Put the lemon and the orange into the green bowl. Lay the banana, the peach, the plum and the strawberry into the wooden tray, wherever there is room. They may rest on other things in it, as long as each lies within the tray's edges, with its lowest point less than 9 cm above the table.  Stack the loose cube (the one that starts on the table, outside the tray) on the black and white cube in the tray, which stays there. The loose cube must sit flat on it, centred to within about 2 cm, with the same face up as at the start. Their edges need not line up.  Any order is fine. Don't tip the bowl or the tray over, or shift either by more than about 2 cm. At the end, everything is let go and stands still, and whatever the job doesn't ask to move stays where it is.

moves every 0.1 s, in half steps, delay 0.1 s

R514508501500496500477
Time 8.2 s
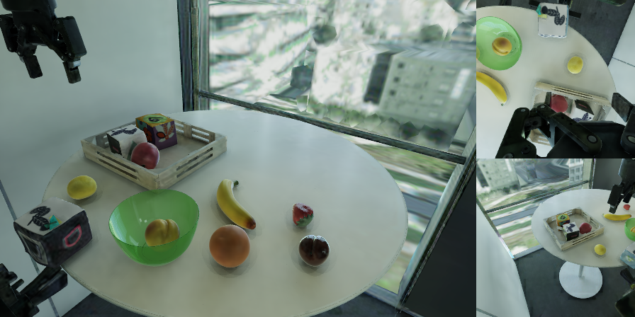C530 R420542382505600503407504536088e385438270

R529518505500494500477
R554532503498488501480
R576542505500484500490
R592550503500480500500
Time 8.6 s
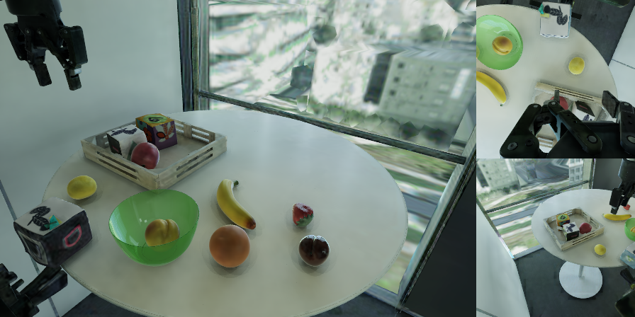C530 R423545382504600502405503533065e387438272

R598554503499478498500
R598554503499478498500
R595552506499478498500
R594550508499478498500
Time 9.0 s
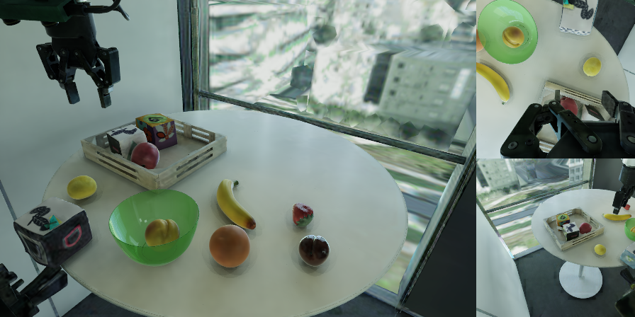C530 R436553381502600501403502524065e392438278

R596548510500478497500
R598546513500478497500
R600548512500476497500
R600548512499476498500
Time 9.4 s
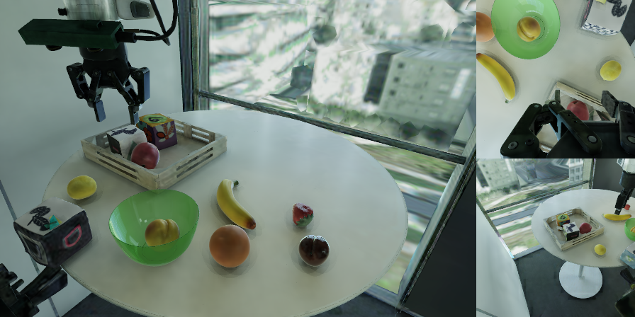C530 R448560380502600501401502514065e397439285

R600548512500476500500
R601548513500478500500
R601548513500478500500
R601550513502478499500
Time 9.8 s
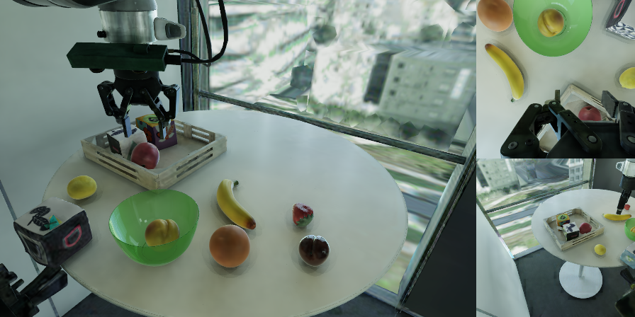C530 R460567380501600500400501504065e404441293

R599550515502478499500
R599552515502478499500
R599552515500478500500
R598552516500478500500
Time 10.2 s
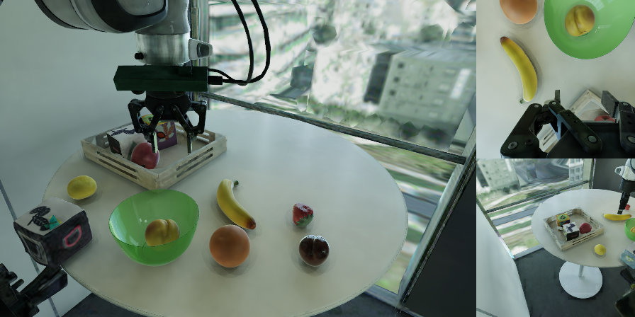C530 R473575379501600499400501493065e412444300

R598552516501478502500
R598552516503480500500
R592550515503482500500
R574540518503486500500
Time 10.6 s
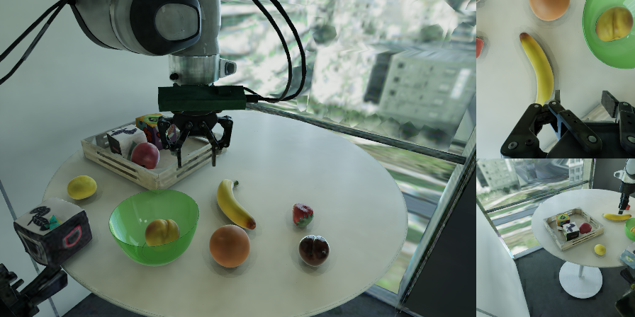C530 R485583379501600498401500484065e419449306

R564534518504488502500
R554528518506488501500
R549522517506490501500
R544520516504492499500
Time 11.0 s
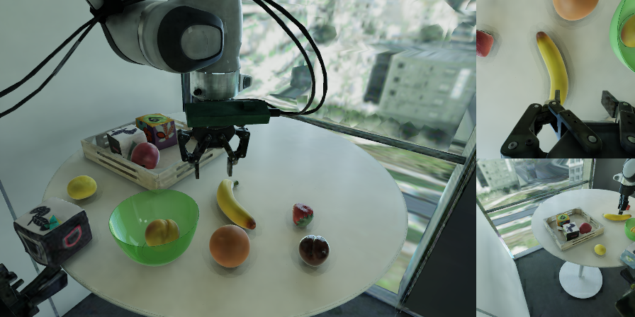C530 R492588379500600498402499478065e425453310

R538516515504492499500
R531510516504494499500
R526510513504496499500
R524512511504496499500
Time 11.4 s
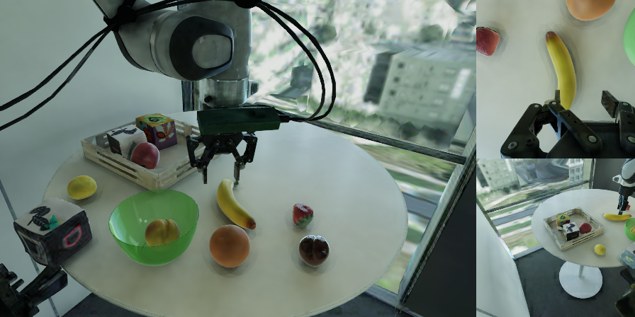C530 R495590379500600497403499476065e427456312

R523514510504496499500
R522516508504496499500
R522512508504496499500
R520508509504498499500
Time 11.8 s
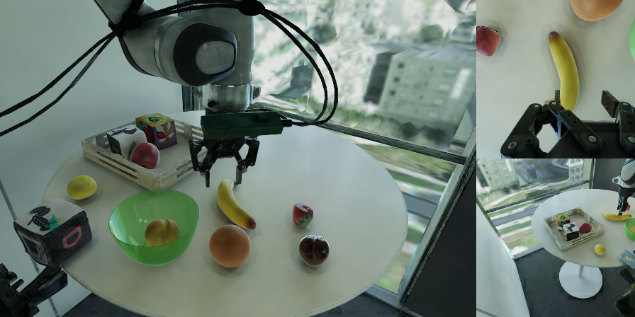C530 R496593379499600497403499475065e428457313

R517502512504498499500
R514498511506498498500
R514496511506498498500
R513496510504498499500
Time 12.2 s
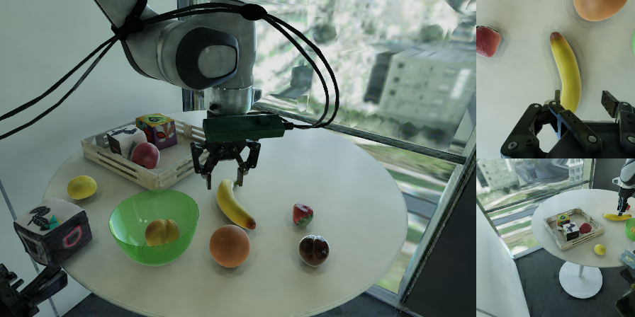C530 R497593379500600497403499474065e429457313

R509498508
R508500507
R502500506
hold
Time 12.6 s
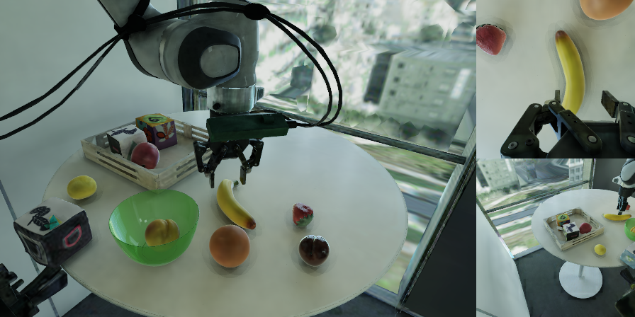C530 R498593380500600499403500474065e430458313

hold
hold
hold
hold
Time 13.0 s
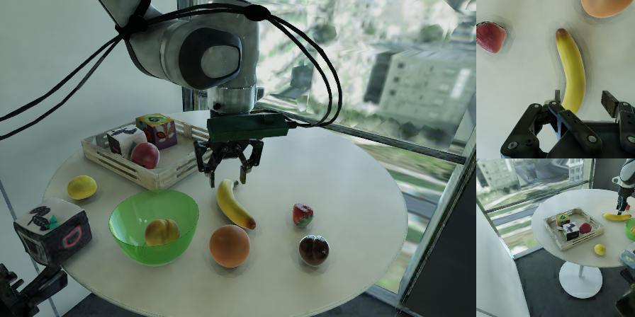C530 R498593381500600499403500474065e430458314

hold
R501514504500502500500
R503528510500506500500
R502548512
R502560512500506500500
R502552509
R501546507
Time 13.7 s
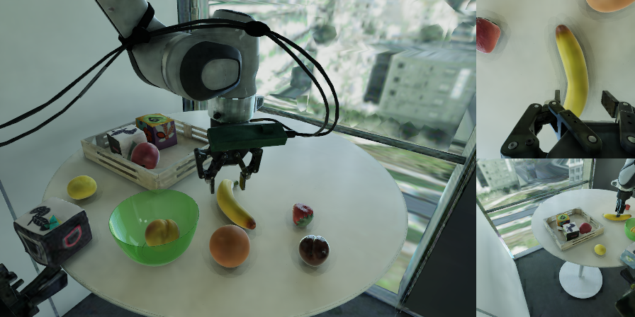C530 R498600381499600499403499474065e432461316

R502538506
R502532506
R501526504
R500524503
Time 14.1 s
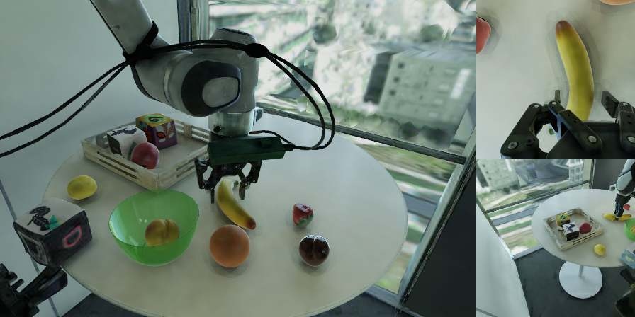C530 R498605382499600499403499475065e434464318

R500522503
R500518503
R498508501
R496498498
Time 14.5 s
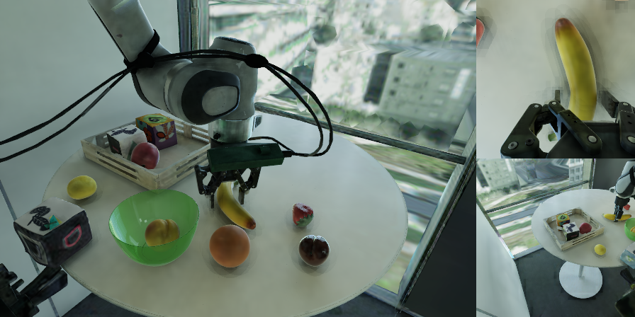C530 R498608381499600499403499475065e435466319

R496494498
R497494500
R496494498502504499460
R496494498502504499460
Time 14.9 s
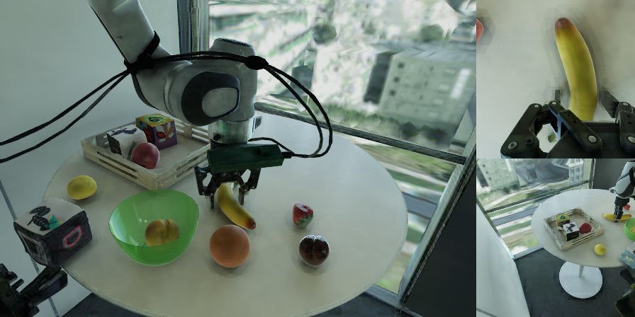C530 R498608382499600499403499475062e435466319

R496494498500504500460
R495494497500504500460
R495494497500504500460
R495496497499504498465
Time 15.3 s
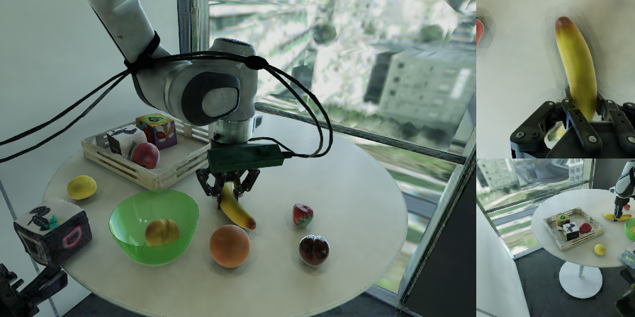C530 R498608382499600500403499476035e435466319

R495496497499502498465
R496496495499500498465
R496496495
R496496495
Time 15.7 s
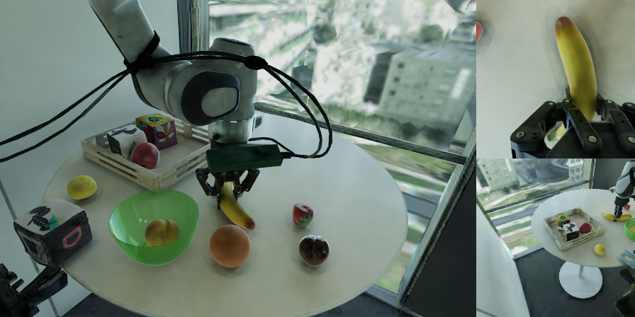C530 R498608382499600500403499477035e435466319

R497496497
R499496498
hold
hold
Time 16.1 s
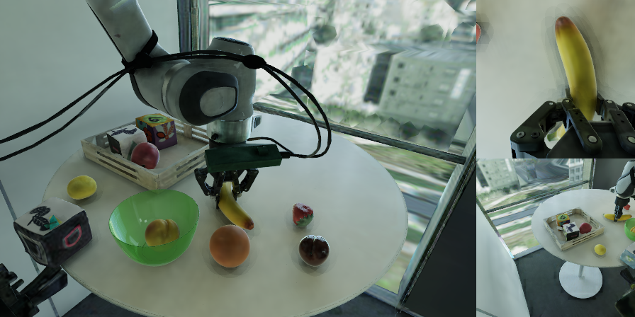C530 R497607381500600500403500477035e435465318

hold
hold
R503502497
R503502497
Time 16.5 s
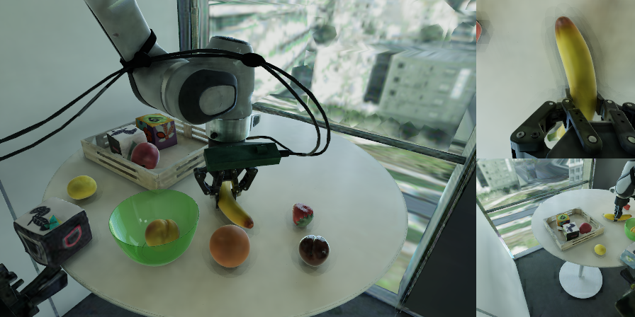C530 R497607381500600499403500476035e435465318

R503502497
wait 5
R497484497
R493468495
R489446506500488500490
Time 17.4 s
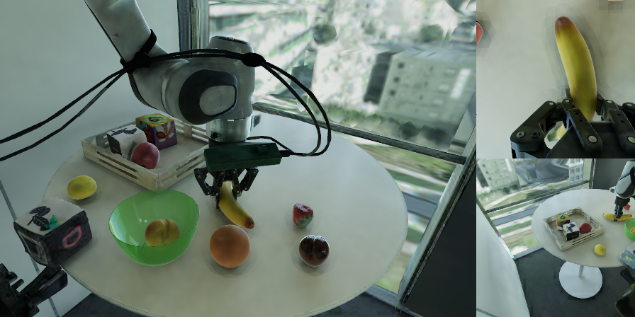C530 R497607381500600499403500476035e434464318

R484426518501478502490
R474426531500464503490
R465432539497452505490
R461446544497446505490
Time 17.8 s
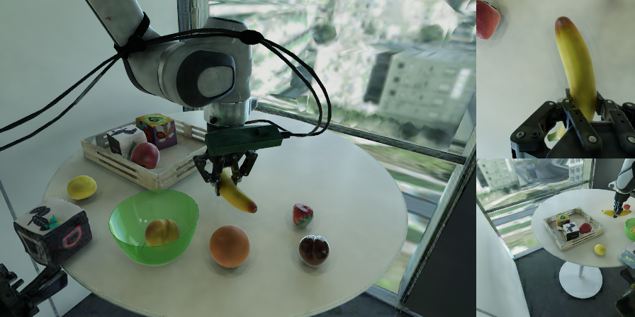C530 R497599385503600501406503467035e432461316

R464458547497444505490
R466468550497442505490
R471474550495442507490
R472478551495442507490
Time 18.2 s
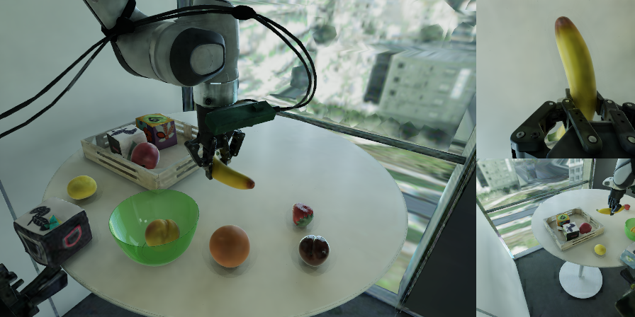C530 R490593393503600501419503441035e429459316

R474480554497442505490
R476484556497442505490
R477490557497442505490
R478494556495442507490
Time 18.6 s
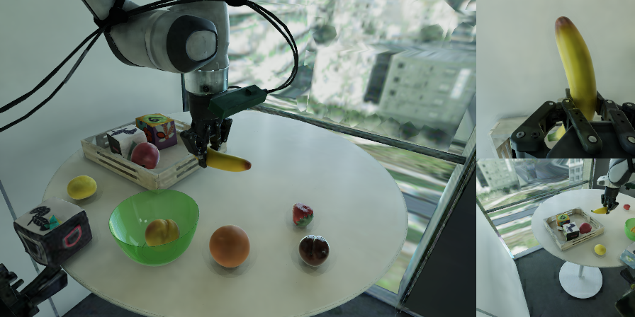C530 R485589400503600501439503421035e428459317

R480498558495442507490
R481500559497442505490
R481502562497442505490
R479502560497442505490
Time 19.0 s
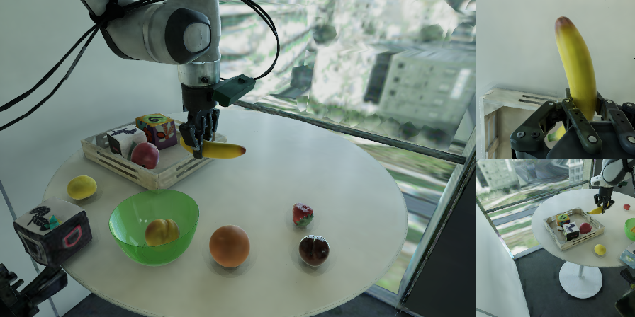C530 R481588408503600501462502407035e429461319

R479502560495442507490
R479504560495442507490
R479504563495442507490
R479508563497444505490
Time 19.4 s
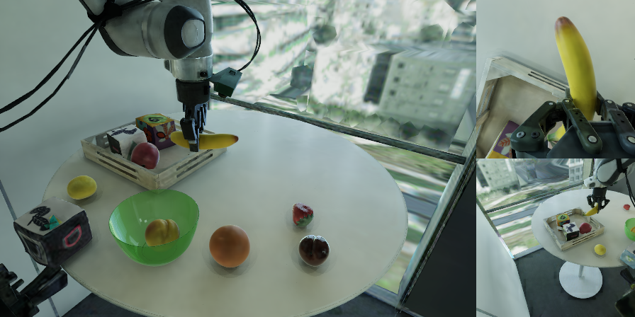C530 R477587416503600501489501401035e430464321

R479510563497444505490
R479514563497444505490
R480516565495442507490
R480522565495442507490
